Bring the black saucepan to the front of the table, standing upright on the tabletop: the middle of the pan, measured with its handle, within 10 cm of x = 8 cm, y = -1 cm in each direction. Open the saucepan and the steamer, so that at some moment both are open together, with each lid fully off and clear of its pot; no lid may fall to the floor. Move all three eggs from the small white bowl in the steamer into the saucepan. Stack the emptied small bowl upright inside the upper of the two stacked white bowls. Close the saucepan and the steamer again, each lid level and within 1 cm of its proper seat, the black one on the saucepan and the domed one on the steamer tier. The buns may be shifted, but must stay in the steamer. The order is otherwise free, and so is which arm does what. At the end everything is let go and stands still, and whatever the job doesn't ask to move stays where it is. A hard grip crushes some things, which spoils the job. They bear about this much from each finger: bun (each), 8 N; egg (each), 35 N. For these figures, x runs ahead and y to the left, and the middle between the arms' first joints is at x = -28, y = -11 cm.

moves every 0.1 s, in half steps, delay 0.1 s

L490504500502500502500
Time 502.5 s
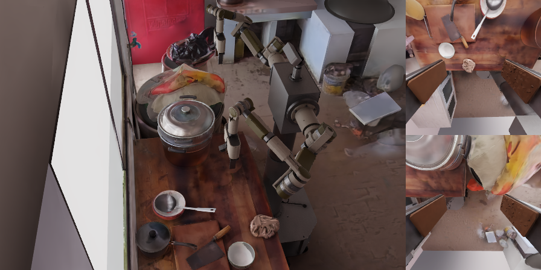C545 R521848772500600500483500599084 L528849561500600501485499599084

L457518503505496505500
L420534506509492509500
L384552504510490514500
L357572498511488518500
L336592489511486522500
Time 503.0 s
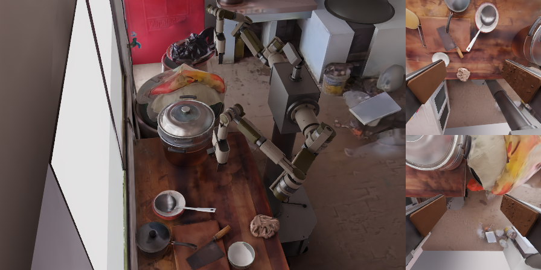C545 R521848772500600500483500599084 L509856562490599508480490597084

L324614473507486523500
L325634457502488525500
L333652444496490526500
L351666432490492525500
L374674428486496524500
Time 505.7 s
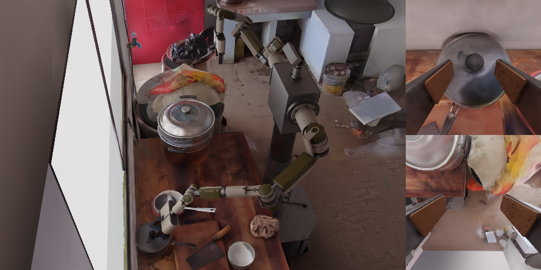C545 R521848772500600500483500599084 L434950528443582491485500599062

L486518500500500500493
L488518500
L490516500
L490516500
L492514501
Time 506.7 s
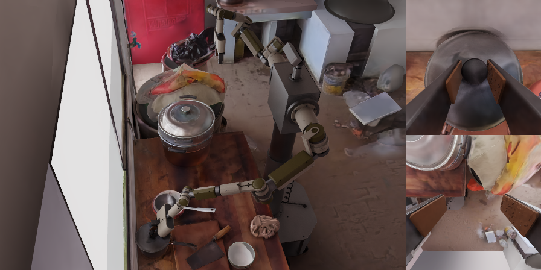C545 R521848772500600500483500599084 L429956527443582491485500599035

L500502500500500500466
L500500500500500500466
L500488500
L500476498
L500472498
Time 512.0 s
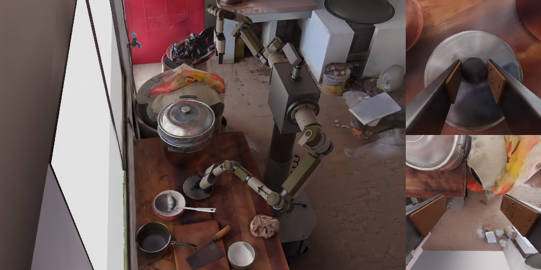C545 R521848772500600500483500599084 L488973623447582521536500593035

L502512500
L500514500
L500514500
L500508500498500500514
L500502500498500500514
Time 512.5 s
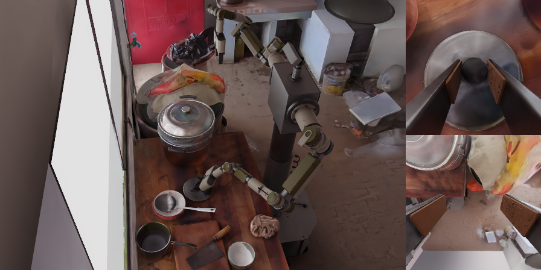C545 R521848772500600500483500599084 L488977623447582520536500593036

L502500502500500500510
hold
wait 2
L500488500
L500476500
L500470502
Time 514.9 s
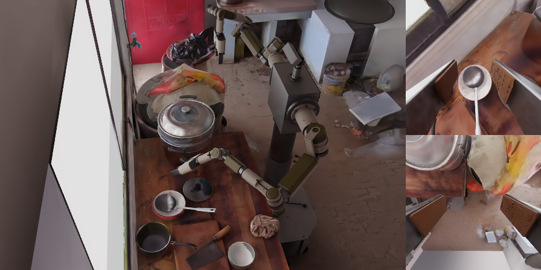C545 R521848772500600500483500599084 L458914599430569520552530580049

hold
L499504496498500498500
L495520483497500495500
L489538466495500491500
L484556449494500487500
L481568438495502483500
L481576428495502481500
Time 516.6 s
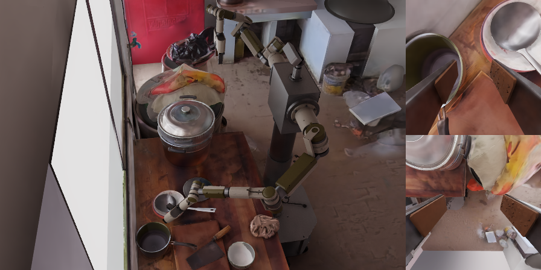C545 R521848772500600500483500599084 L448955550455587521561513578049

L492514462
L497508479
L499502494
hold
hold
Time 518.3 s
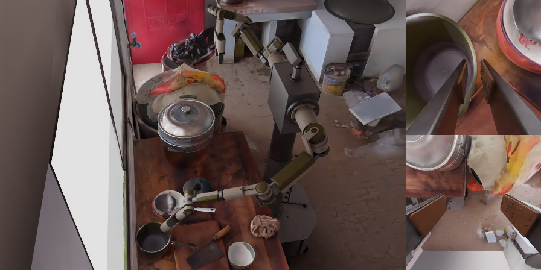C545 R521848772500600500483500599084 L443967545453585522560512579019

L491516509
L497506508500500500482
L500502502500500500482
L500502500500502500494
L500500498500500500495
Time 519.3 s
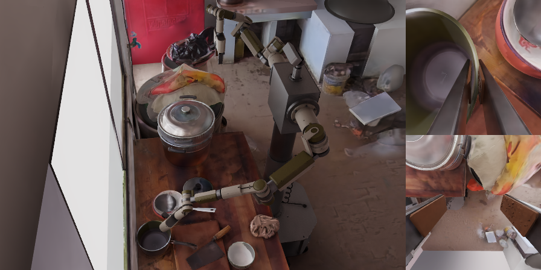C545 R521848772500600500483500599084 L442967547454586523560511579007

L497472493
L497470493
L497470493
L499472494
L499484496
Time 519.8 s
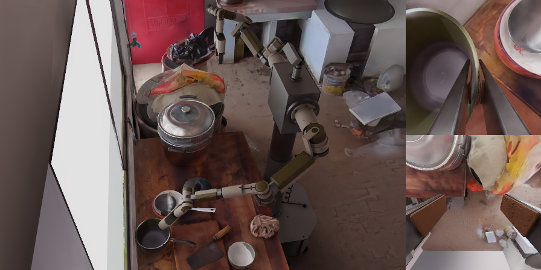C545 R521848772500600500483500599084 L441960546454586523560511579007

L499494496
hold
hold
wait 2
L499496504
L504488513498506502495
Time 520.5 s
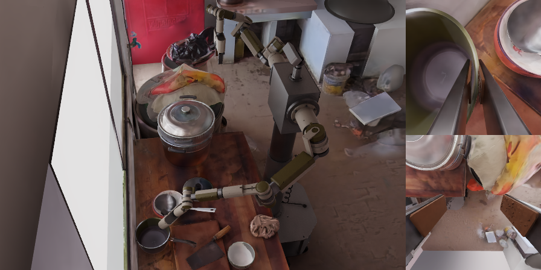C545 R521848772500600500483500599084 L441959546454586523560511579007

L511476522497514504495
L517462531497520506495
L526452538495526507495
L535444546495528509495
L545438551495530509495
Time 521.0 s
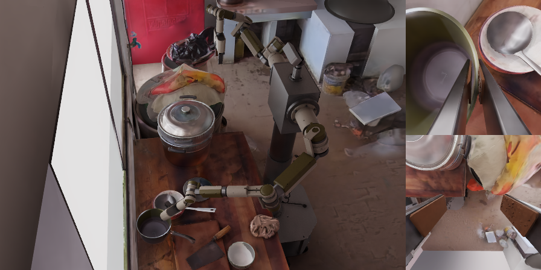C545 R521848772500600500483500599084 L446950555454584528572517567007

L556434555492532511495
L562430556492532513495
L566432555494532513495
L569436551494530513495
L568442547494524511495
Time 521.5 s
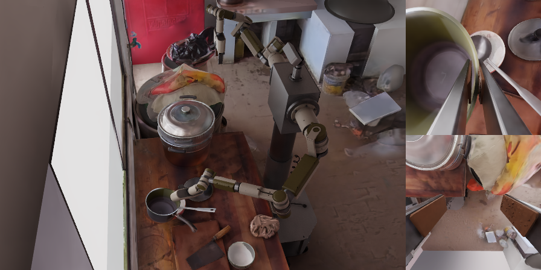C545 R521848772500600500483500599084 L462933570455581537586529542007

L559452537496520510495
L544464529497516508495
L526480514497510504495
L509492505
hold
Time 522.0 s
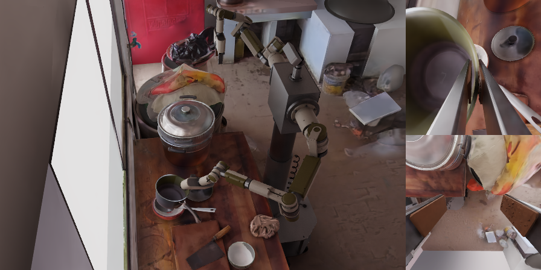C545 R521848772500600500483500599084 L474924578455580541589535528007

hold
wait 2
L554530569495518493495
L685584707489558478495
L652564671495546481495
L690550675495554483495
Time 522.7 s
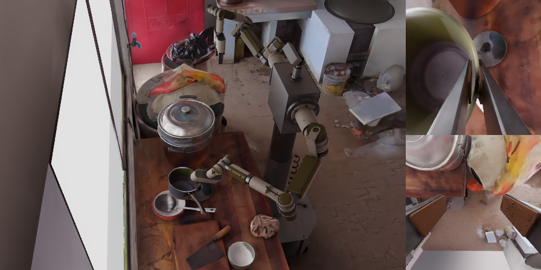C545 R521848772500600500483500599084 L494933600472585545596528506007

L700542658492556485495
L624516602499534492495
L522502517
hold
hold
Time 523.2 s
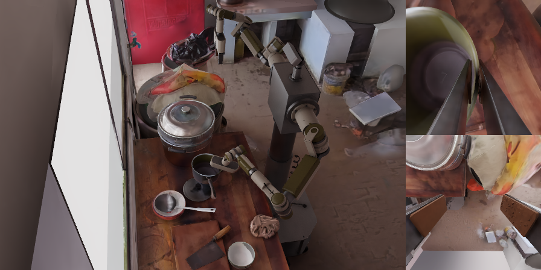C545 R521848772500600500483500599084 L522939624492588547595521478007

hold
L519520507500502498495
L568566531501510492495
L625606556502520488495
L661616573504522486495
L659596573506520487495
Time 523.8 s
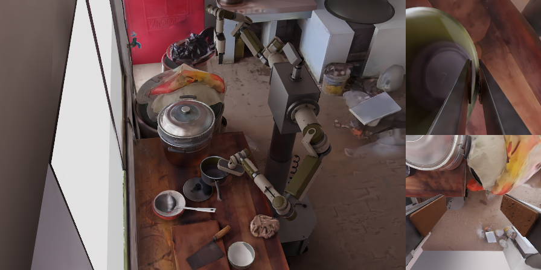C545 R521848772500600500483500599084 L539954631500588548594516470006

L611558552505514491495
L547522521503506494495
L509504505
hold
hold
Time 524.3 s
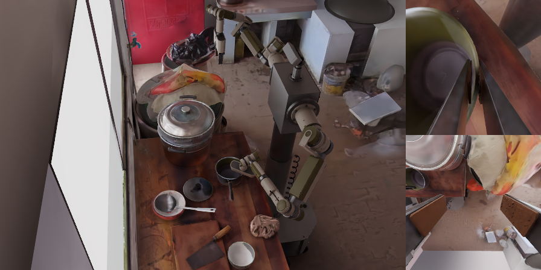C545 R521848772500600500483500599084 L558965640510586550592511463007

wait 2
L500510500
L500520500
L502524500
L502522500
L500514500
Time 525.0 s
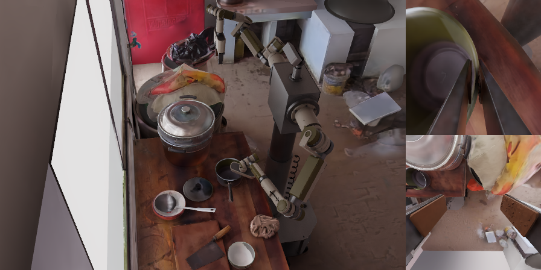C545 R521848772500600500483500599084 L558969640510586550592511462007

L500504500500500500517
L500500500500500500517
L500500500500498500507
hold
hold
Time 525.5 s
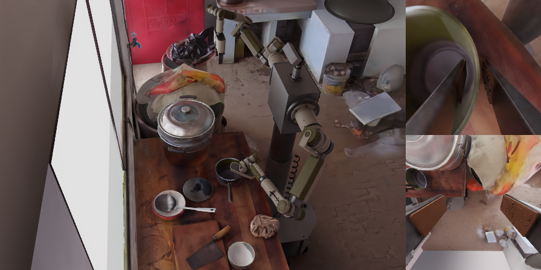C545 R521848772500600500483500599084 L557969640509586550592513462023

hold
L500488500500500500510
L500476500500500500510
L500472500
L500478500500500500514
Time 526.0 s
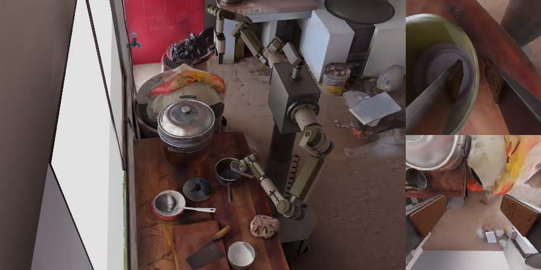C545 R521848772500600500483500599084 L558966640509586551592512462033

L498482500500500500514
L498482500500500500519
L500482498500500500515
L500482500500500500519
L498482500500498500515
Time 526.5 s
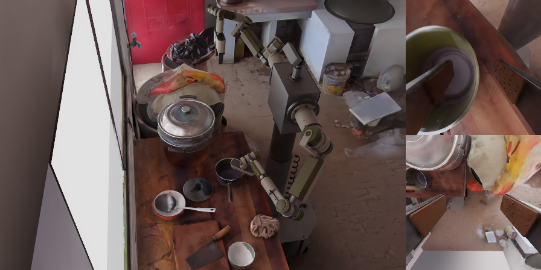C545 R521848772500600500483500599084 L558962640510586551591512462067

L498490500
hold
hold
hold
L491488507
L470460524502494500500
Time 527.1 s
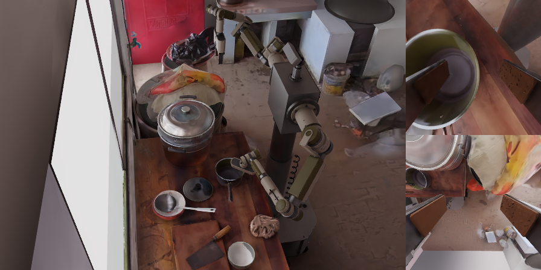C545 R521848772500600500483500599084 L557959640509586551592512462076

L442420546506486499500
L427384566509482497500
L426358576509482497500
L439342582507482495500
L455338580505484495500
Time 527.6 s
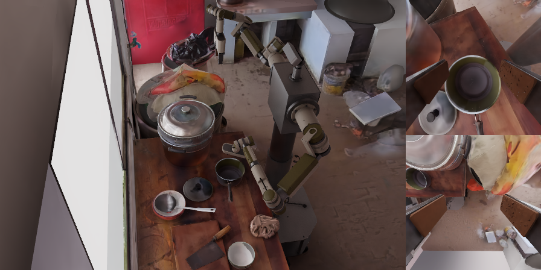C545 R521848772500600500483500599084 L542933655505583556597510478076

L476344575503486494500
L494362566501488494500
L506388552499490496500
L513420536496492497500
L509454522498496498500
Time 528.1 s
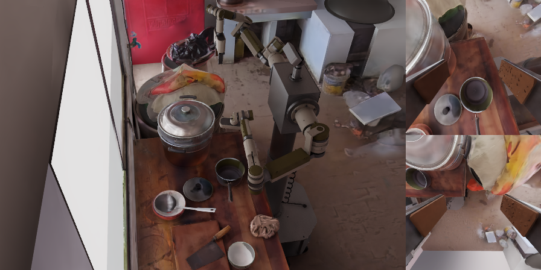C545 R521848772500600500483500599084 L539898671502582558600503491076

L503482509
hold
hold
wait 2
L485498508500494500500
L439494527502482500500
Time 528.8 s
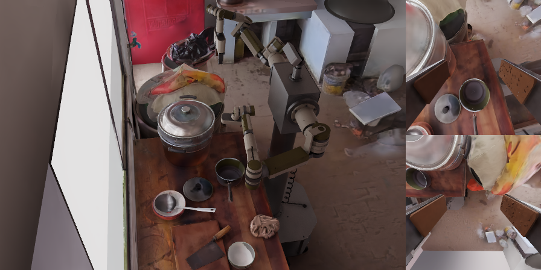C545 R521848772500600500483500599084 L540894673502582557600502493076

L385486549506470503500
L343478563510458504500
L322472566512452502500
L318470563514450502500
L329468557514452502500
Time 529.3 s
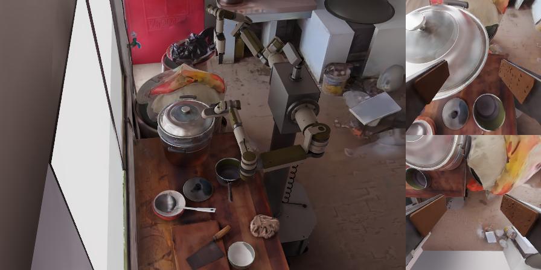C545 R521848772500600500483500599084 L503889687480577560596503529077

L354470544512460502500
L390474532510468504500
L436484519508480503500
L478494509504494501500
L496498501
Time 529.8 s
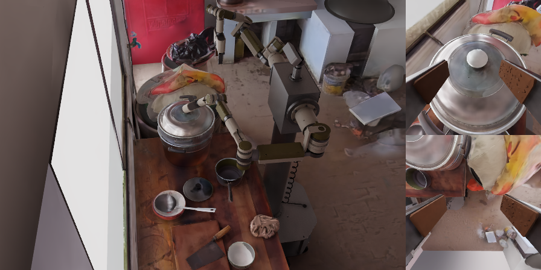C545 R521848772500600500483500599084 L473882695460571559583501555077

hold
hold
hold
L498510510
L495518517
L495520519
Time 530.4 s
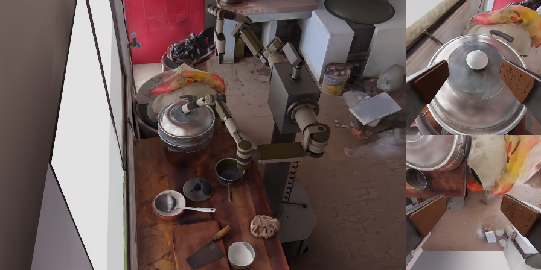C545 R521848772500600500483500599084 L473883696460571559583500556077

L495520519
L495520521
L495516517
L496516516
L493518517
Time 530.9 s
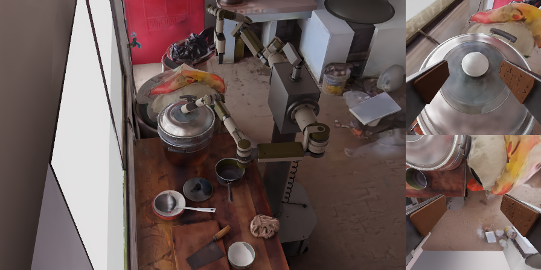C545 R521848772500600500483500599084 L471888701461571559583500556077

L491520519
L491520519
L491520517
L494516513
L497508508500500500460
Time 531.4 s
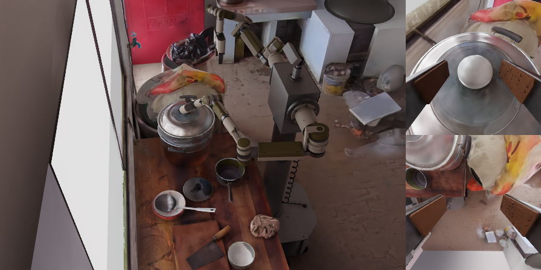C545 R521848772500600500483500599084 L469893705461571559583500556077

L500502502500500500460
L500500500498500500460
L500500500500500500460
L500500500500500500460
L500500500500500500460
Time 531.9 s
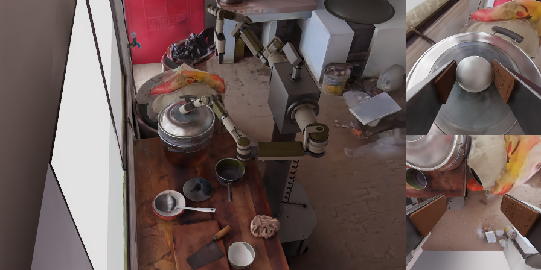C545 R521848772500600500483500599084 L468893706461571559583500556050

L500488502
L500476500
L500472498
L500470500
L498480500
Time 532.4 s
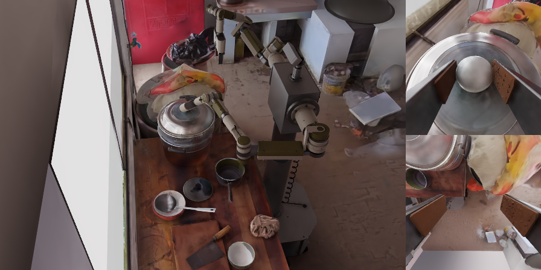C545 R521848772500600500483500599084 L469890706461571559583500555050

L498480500
L500474500
L500470500
L500470500
L498480500
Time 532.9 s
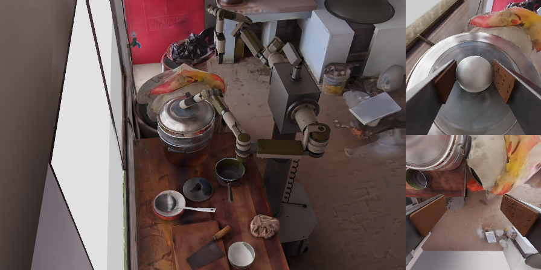C545 R521848772500600500483500599084 L469883706461571559583500555050

L498492500
hold
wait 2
L496500489
L480498457500496500490
L461496411498490500490
